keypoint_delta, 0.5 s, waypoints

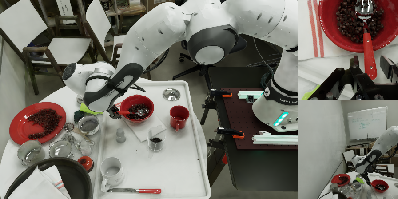R -146 808 641, 38 91 17, 41 0 -91, 38. Camera 889, 0 74 67, 100 0 0

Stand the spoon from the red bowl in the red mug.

R500500500516500465484500535
